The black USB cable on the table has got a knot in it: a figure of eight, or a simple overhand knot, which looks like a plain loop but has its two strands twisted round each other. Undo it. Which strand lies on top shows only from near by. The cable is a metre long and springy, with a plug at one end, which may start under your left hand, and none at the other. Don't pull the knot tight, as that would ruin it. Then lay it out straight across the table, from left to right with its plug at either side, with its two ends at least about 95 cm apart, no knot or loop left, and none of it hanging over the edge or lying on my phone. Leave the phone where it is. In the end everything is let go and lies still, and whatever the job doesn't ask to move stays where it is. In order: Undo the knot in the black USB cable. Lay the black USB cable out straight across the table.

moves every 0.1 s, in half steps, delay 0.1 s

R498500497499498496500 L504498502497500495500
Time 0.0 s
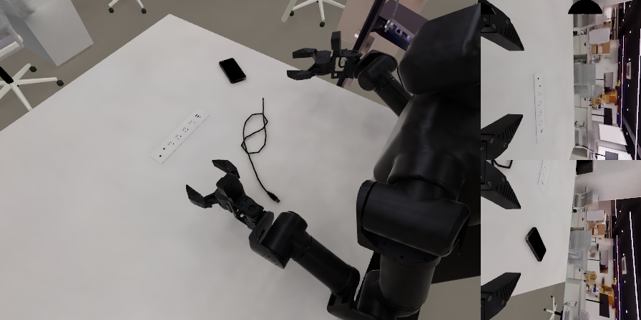C559 R547676472409528529530498595108e663667386 L467681350427529562565500576108e583671260

R495500493499496491500 L508498504494500492500
R489494488500492486492e524484552 L511488509489498488493e461500486
R487494482501490480492e525480568 L516490513485498481493e444504493
R485494474501486470489 L525480522480500475490
R480494470498484465493 L527476525477498470493
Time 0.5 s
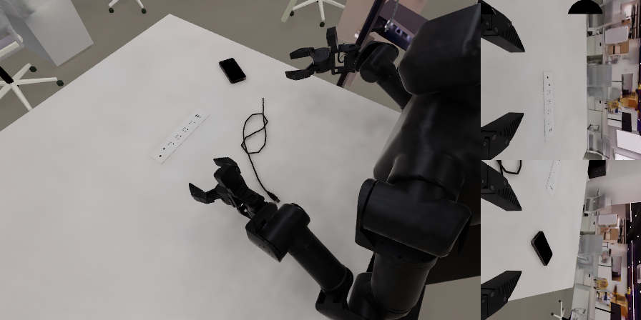C559 R546678468413544523523496597100e663664400 L472684351433550555563499578101e574672261

R471482469500480461493 L528462529473496465492
R469482466499478457495 L530460533470494460494
R468478464501476456493 L537472518456494450492e222396454
R466478465500476454494 L550460516445494438494e152292401
R467482467500476454492 L563470500436486422493e137226404
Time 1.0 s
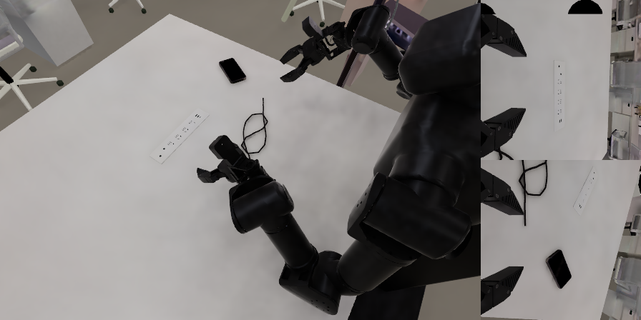C559 R540678458433574507504495600091e652653427 L477678363442562552563494577091e552671271

R472480481503478454495 L567510456420468405495e156178432
R476490473502474450493e404312615 L553564405407444394493e210176460
R477492474505472448495e385314587 L526604363396422392495e273194485
R476496475508466455492e386348550 L500628342399402400492e343244502
R470502470510460462494e394378522 L488626350412388412494e399306519
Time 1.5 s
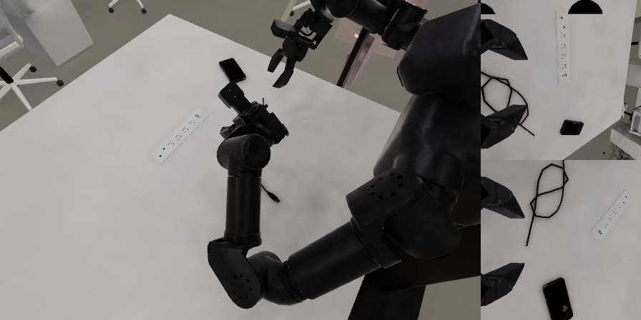C559 R532678446464593492477499597081e629622451 L499668383474585545561478576081e510641271

R460510460511454473492e411406505 L495604387437388434492e442374535
R456518450510450486495 L517580437461398454495e469430553
R462528449509450492493 L541562482479412466493e483472570
R461534444505448494495 L560548512492426474495e495500581
R460534438504446495492 L560538527498434477492
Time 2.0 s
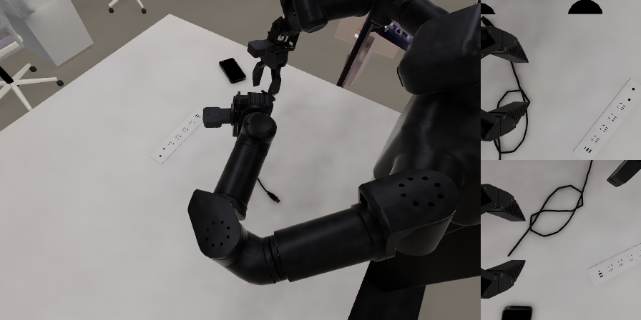C559 R521683432481597486436499577071e611605452 L504685374494599509484490598072e500624282

R460536442505448497494 L558532531501444480494
R459536441505448497493 L550532531502446482493
R460536442505450497495 L550532531502448482495
R464532447505454497500 L545530527501452484500e521518566
R467528452504458495500 L541526528503456486500e521512558
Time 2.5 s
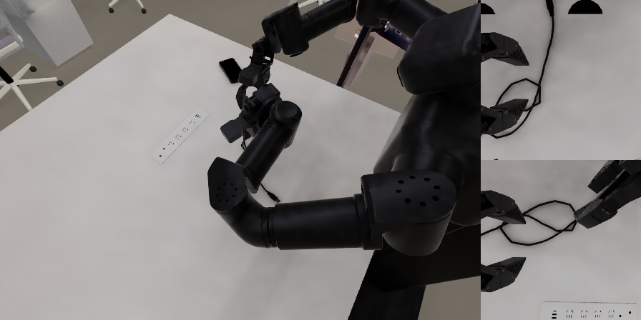C559 R512691418490598483410499543063e599603447 L516691381505599510441495581063e503630299

R472522463503466498500 L530518523502464489500
R475518471502474499500 L527516518500472490500
R485514481502482499500 L519512514500480493500
R490512485502488499500 L514508510501486494500
R498508494 L506504505501492497500
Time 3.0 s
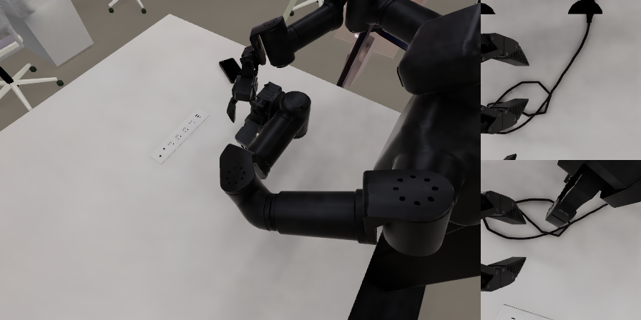C559 R505695409496598483402499518062e590604440 L522695386510599514421499561063e508634309

R501506497 L504504499
R503504501
hold
hold
hold
R502504503499500498484 L501504502500500500484
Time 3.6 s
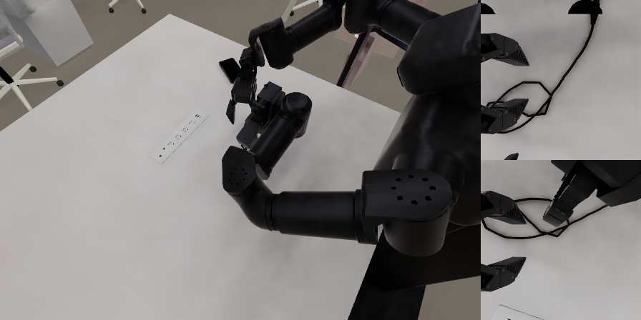C559 R505696409496598483402500518062e589605440 L523696386511598514420500560063e510636309

R503506505499500498484 L502506506500502500484
R506508508500500500473 L503508508502504499472
R507510510500500500480 L501508509502504499480
R507510510500502500487 L500508507500502500487e495488503
R506510508500502500494 L500510507500502500494e493486505
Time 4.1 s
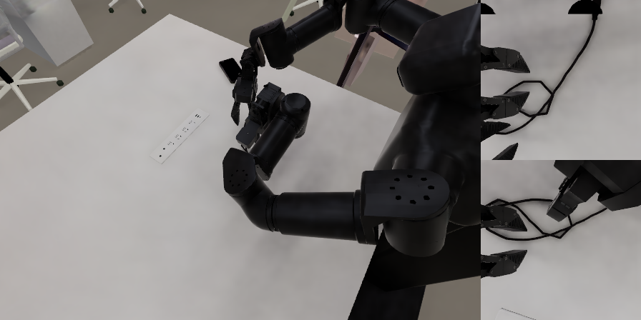C559 R506697410497598483402500518032e590606440 L524698387512598513421501562033e510637310

R506512508 L498506508
R503510505 L502508503
R501512502 L504510502
R499514503 L501514502
R500510500 L501510502
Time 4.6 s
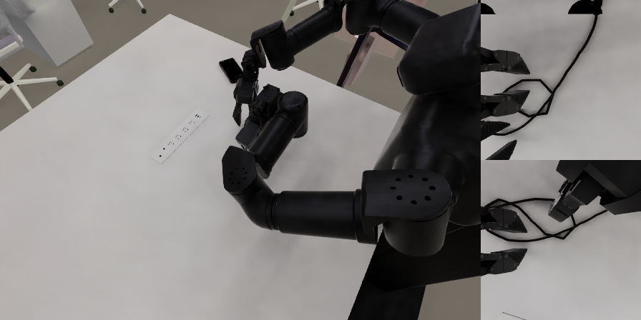C559 R507700412497598483402500518030e591607441 L523700388511598514422500562031e510636310

R499508498 L501508502
R497508499 L501508502
R498510501 L503510501
R500510500 L501510502
R499510498 L499510503
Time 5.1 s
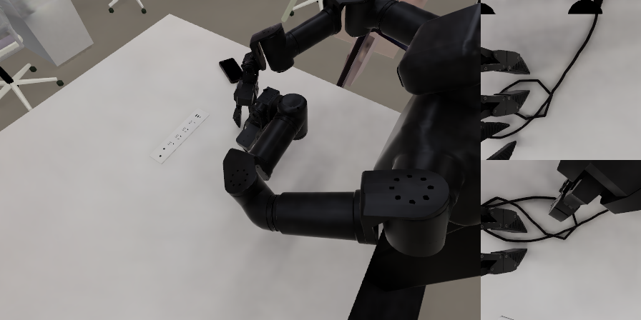C559 R507702412497598483402500518030e590608440 L523702388511598514422500562031e511638310

R499512498 L501510502
R497512499 L501510502
R500510500 L501510502
R500510500 L501510502
R500510500 L501510502
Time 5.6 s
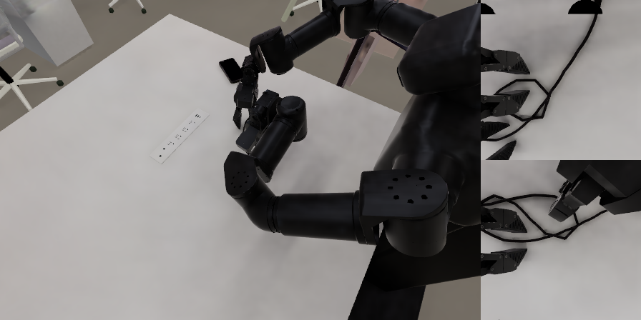C559 R507704411497598483402500518030e590609440 L523705388511598514422500562031e512639309

R500500500 L500500500
R500500500 L500500500
R500498500
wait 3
R500500500500500500486 L502500499500500500486
R500500500500500500486 L502500499500500500486
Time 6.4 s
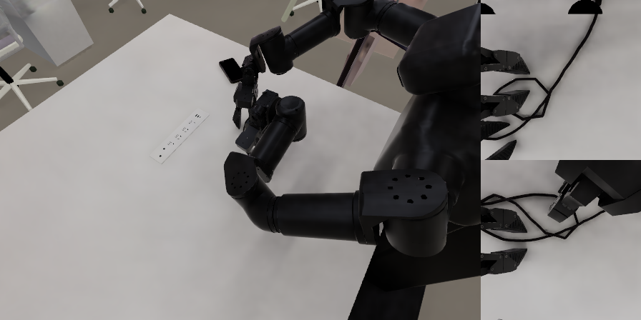C559 R507704412497598483402500518027e590609440 L523705389511598514422500562028e512639309

R500500500500500500481 L502502499500500500481
R502500499500500500488 L502502499500500500488
R502502499500500500485 L502502499500500500485
R502502499500500500491 L502502499500500500490
L502502499
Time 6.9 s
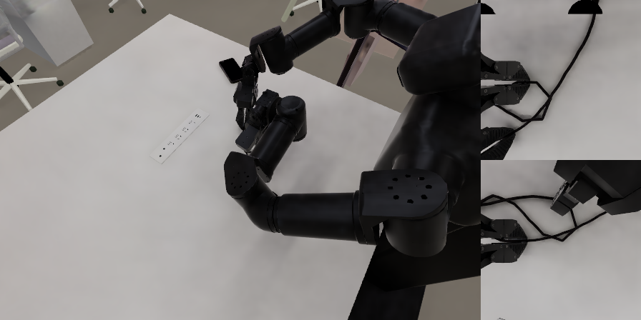C559 R507704412497598483402500518005e590609440 L523704389511598515422499562005e512639309

hold
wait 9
R502500506500506500496 L502502496499502498496
R502498510500512500496 L501502494499504498496
R506496523500522500496 L500500490499510498496
R507494531500532500496 L498498487497514499496
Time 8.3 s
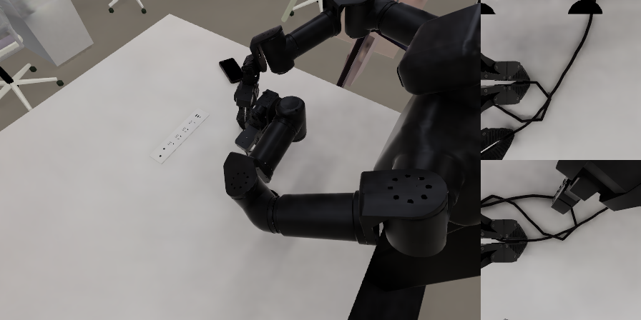C559 R508704414495598483404500527004e591609441 L523704388512598514424500565005e511639308

R507492539500536500496 L494498485498516501496
R506490537500538500496 L493498486499516503496
R505488538499538503496 L494498487498514501496
R503488537499538503496 L495496489500514500496
R506490537500538500496 L492496488500512500496
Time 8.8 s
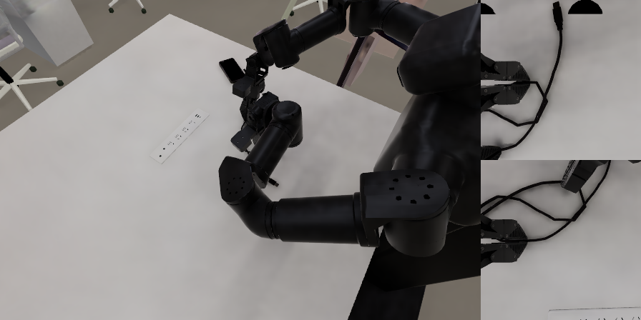C559 R511703424490599486419500559004e595610443 L523704385514598511434501575005e508637304

R505490535498538501496 L492496488501512502496
R506490537499538503496e515522504 L494496492501512502496
R507490539501540502496 L494496492501512502496
R506492533498538501496 L494496492501510502496
R504492534498538501496 L494496492501510502496
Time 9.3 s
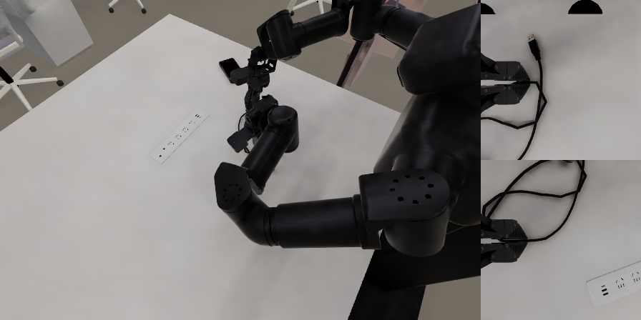C559 R513702433487599490441500581004e598614444 L523704382515598510442501581005e507636300

R506494537498540501496 L495496493500510500496
R508494533498540501496 L495496493500510500496
R510494532498540501496 L494496495501512502496
R509496530497540502496 L493496493501512502496
R510496529498540504496 L493496490501514502496
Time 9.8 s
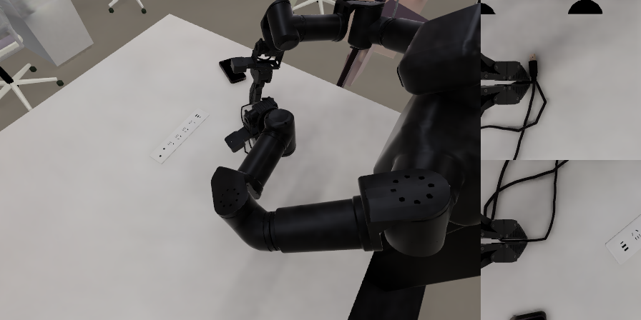C559 R517701441484599495476501597004e600621443 L523704381516598508452500587005e505635296

R513496537501542502496e506498505 L494498487500514500497
R516492547503542501496 L494500485499518498496
R515490553504544502496 L493500483497520499496
R523496533501542502496 L487498482498522501496
R527502528500542500496 L487498482498526501496
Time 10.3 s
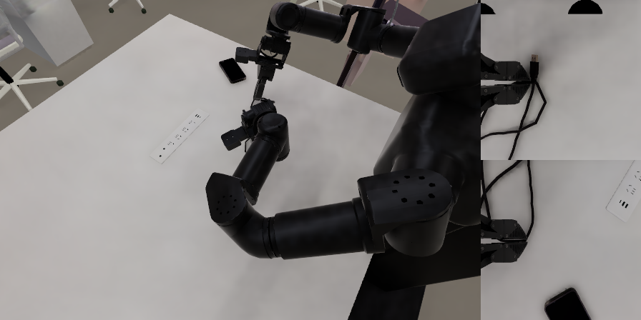C559 R522699449483598504512498599004e603625443 L523704377518598505468501595005e503632291

R525504512496540501496e535514512 L481496484501528502496
R527504511497540499496e545504520 L481496484501530502497
R538502520503540498496 L480496482501532502497
R536502509500540500496 L480496482501534502497
R537504501500538500496 L476496480501536502497
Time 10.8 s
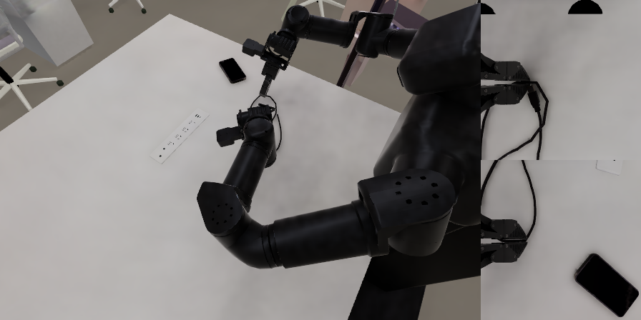C559 R528700452484598508544500590004e611630444 L521704373519598500495501600005e501629286

R537502501500538500496 L476494480501536502497
R538502498498538501496e555502513 L474494479501536502497
R539504497500538500496e555494516 L475492481501538502497
R545504498502536499496 L470492482501536502497
R545506491500536500496 L471490483501536502497
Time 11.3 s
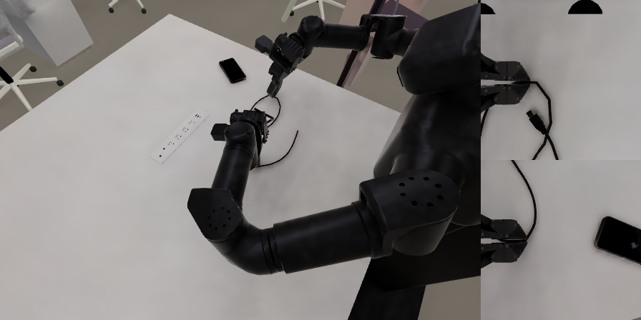C559 R539700451488599513575500567004e626633447 L516704367518598494533500594005e500624283

R546506490500538500496 L469490483501536502497
R547506487500538500496e546494507 L469490483501536502497
R549508486500536500496e543486509 L470490484501534502497e489464512
R545508488502532499496 L473490489502530503497e490462514
R532506490502522499496 L475490493501520504497
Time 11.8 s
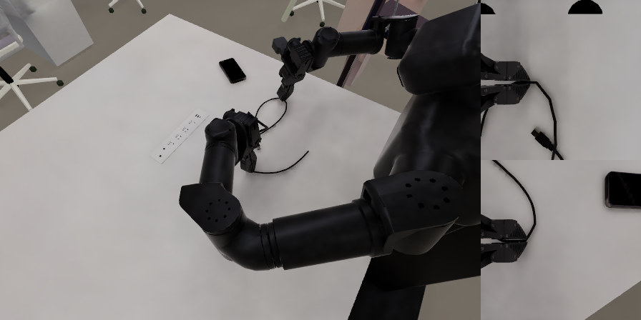C559 R549702448492599515591501541004e636633448 L512703362516598489559499581005e498619284

R526506492500518500496 L482492495499516503497
R524504496500518500496e514482510 L485492496501516502497
R522504497502516499496e509476513 L483492497501512502497e495470511
R517500500502512499496 L484492499501510502497e494468512
R513500498500510500496 L483492497499510503497
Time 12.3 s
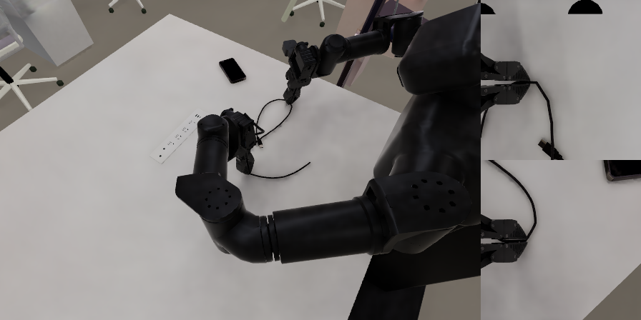C559 R555703446495599516597500525004e641631448 L508701360513598487571500571005e497614287

R510500500500508500496 L490494500501506502497
R510502500502508499496 L490496500501506502497
R514502500502510499496e500480510 L489494498501508502497e497478509
R513502498500510500496e501474512 L487494499501508502497e497474509
R509500503 L488494501501506504497
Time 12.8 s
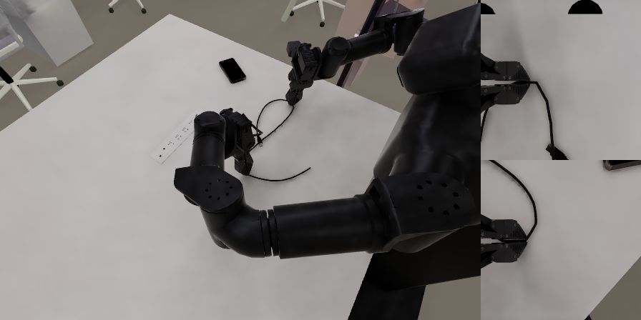C559 R558704444496599517598501518004e641630449 L508701359513598486575499567005e497611289

R503500505 L491496501
R501500504 L494496502
R501498504 L494496502
R501498504 L494496502
R501500504 L494498502
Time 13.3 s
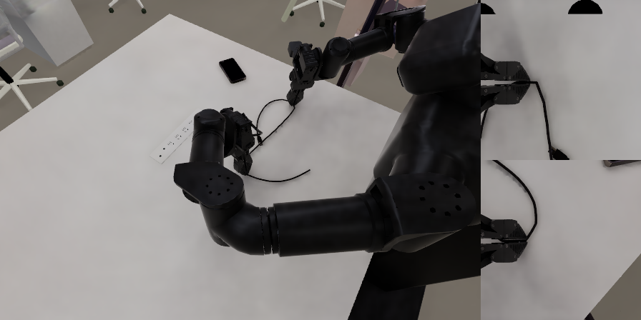C559 R558704444496599517599501517004e642628450 L507700359512598486576500565005e497610289

R501500504 L497498502
R501500504
R501500504
hold
hold
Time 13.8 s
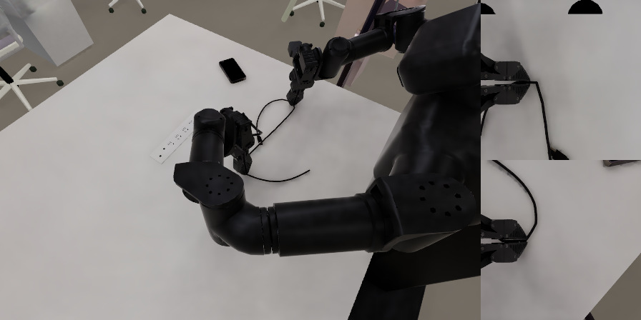C559 R558704445496599517599501517004e642628450 L507700359512598486576500565005e497610289

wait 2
R501500502496502498496 L499500498500504500497
R500500500492506498496 L499502498500508500497
R500502500483512497514 L498502501502514499497
R500504500478516496500 L500502500502520499497
R500506500482520498505e493482507 L502504499502526499497
